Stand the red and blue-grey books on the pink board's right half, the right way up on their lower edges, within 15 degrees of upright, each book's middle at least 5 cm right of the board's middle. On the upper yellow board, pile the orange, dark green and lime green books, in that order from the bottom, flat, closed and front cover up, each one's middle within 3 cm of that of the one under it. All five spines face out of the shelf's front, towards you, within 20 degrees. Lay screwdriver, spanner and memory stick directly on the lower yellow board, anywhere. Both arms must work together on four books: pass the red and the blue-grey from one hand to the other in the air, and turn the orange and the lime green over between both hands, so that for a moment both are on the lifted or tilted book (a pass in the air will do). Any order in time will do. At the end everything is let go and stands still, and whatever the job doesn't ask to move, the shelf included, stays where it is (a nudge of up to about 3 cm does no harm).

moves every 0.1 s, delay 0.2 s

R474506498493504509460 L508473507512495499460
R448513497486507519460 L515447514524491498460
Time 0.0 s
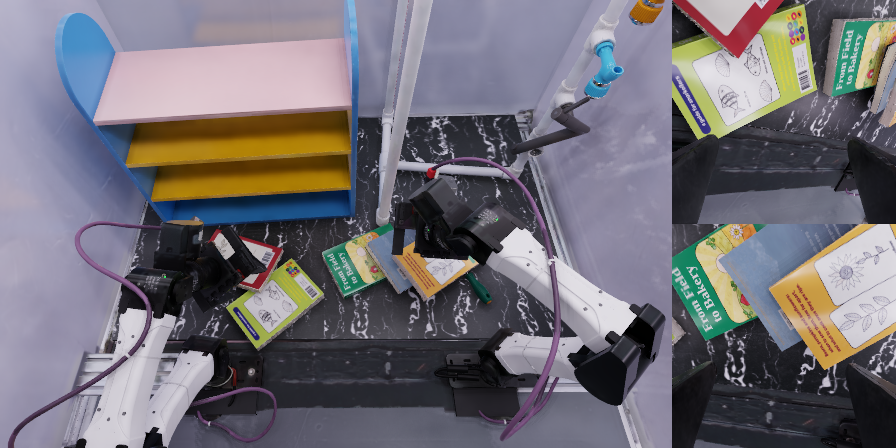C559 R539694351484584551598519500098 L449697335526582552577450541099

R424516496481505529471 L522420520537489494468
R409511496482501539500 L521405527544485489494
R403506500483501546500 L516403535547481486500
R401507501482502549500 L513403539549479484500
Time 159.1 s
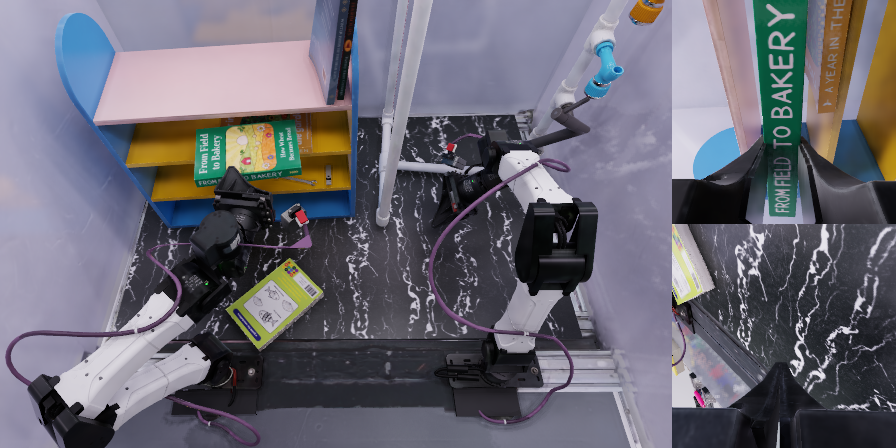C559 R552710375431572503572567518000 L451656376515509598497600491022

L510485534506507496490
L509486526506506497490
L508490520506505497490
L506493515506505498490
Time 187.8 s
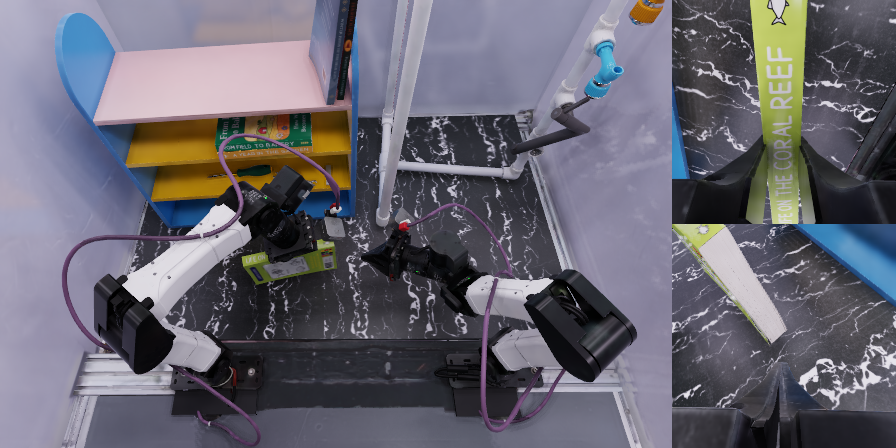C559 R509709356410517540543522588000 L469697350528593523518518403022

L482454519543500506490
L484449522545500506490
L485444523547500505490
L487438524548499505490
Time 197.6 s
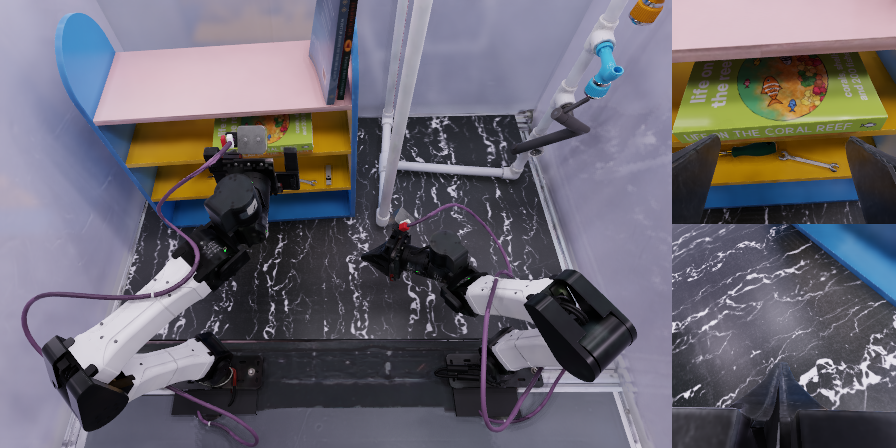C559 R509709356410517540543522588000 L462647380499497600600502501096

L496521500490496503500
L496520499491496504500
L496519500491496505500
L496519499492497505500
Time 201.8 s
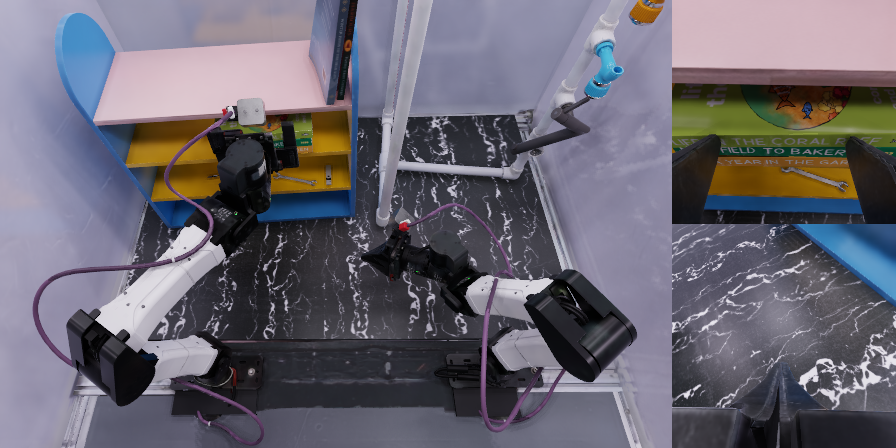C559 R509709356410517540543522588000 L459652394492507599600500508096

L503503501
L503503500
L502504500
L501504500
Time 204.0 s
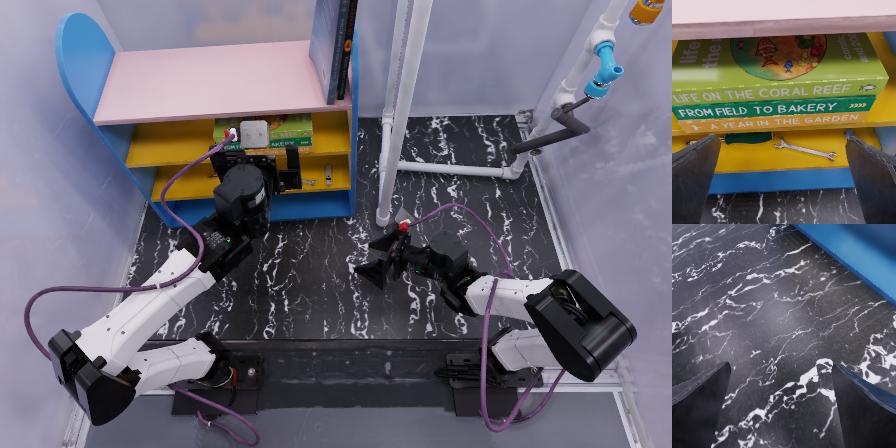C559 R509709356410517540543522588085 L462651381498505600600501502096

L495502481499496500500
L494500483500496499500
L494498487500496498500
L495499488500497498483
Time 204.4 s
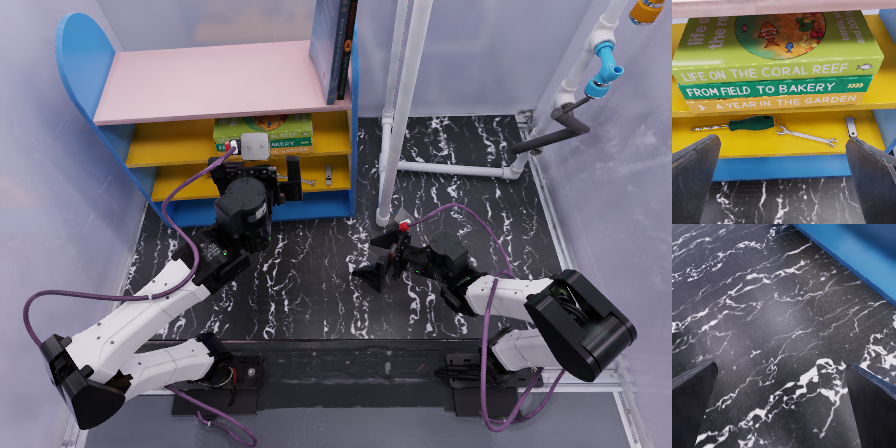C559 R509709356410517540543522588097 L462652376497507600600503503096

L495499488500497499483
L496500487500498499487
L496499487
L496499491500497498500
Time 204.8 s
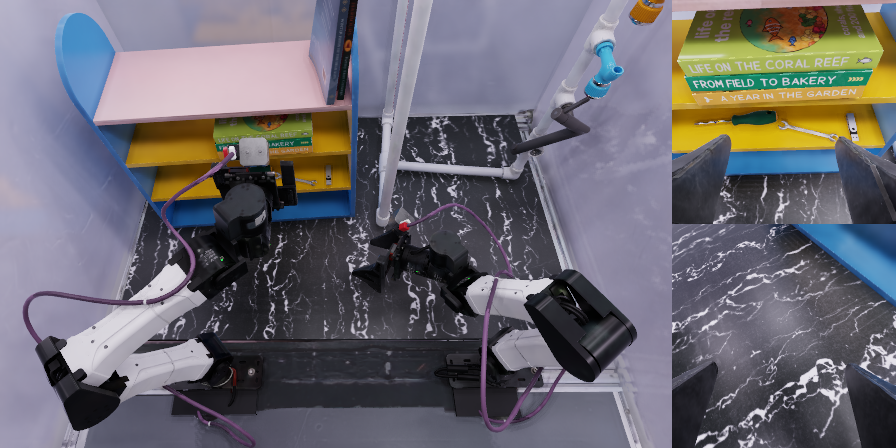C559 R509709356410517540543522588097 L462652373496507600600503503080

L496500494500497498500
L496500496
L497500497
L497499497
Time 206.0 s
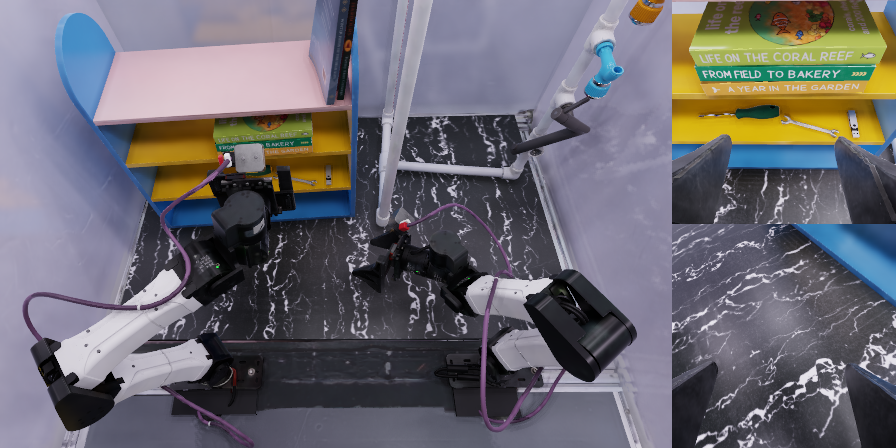C559 R509709356410517541544522587097 L461652370494507600600501506080

hold
hold
hold
hold
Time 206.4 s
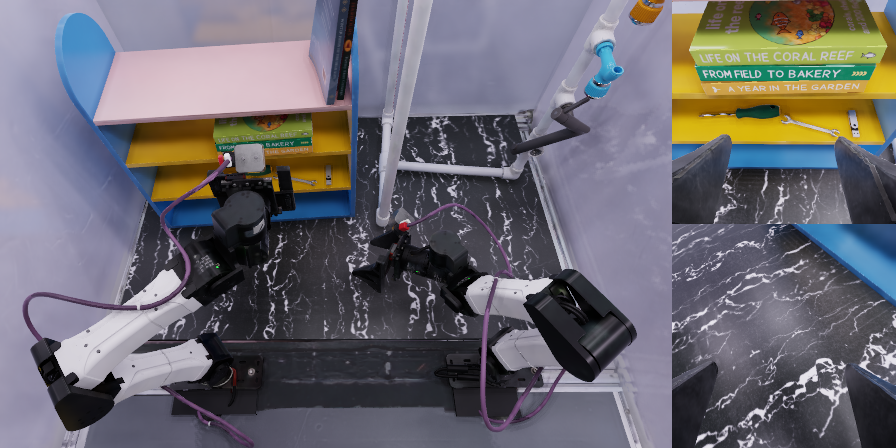C559 R509709356410517541544522587097 L461652370494507600600501506080

hold
hold
hold
hold
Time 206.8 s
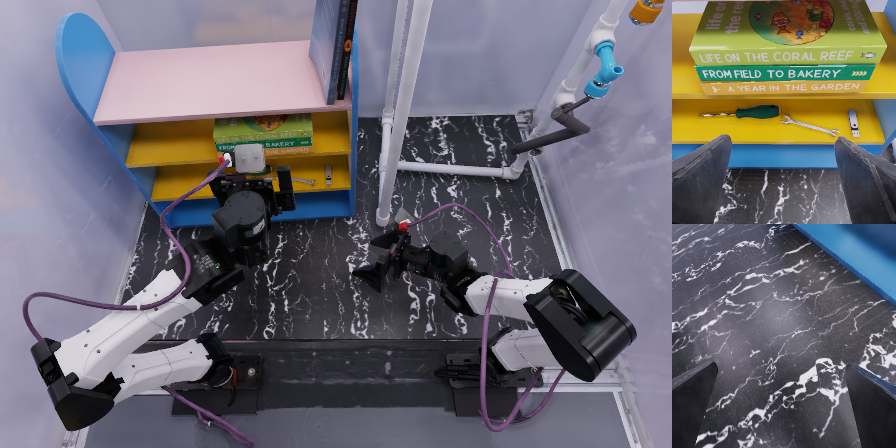C559 R509709356410517541544522587097 L461652370494507600600501506080

hold
hold
hold
hold
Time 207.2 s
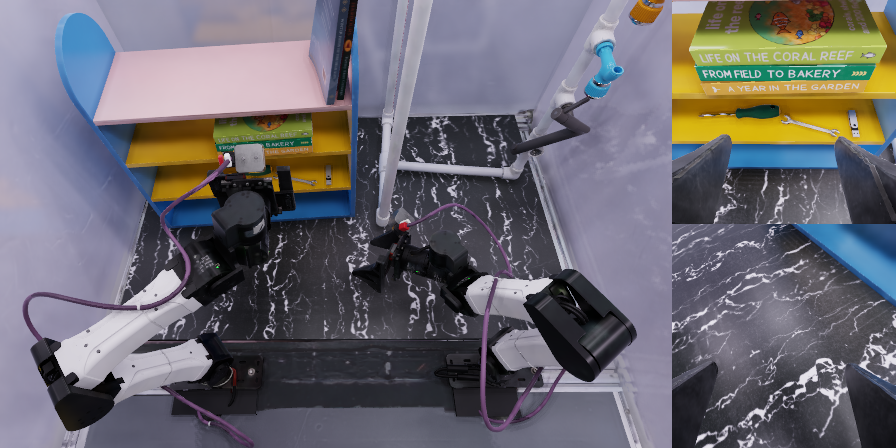C559 R509709356410517541544522587097 L461652370494507600600501506080

done
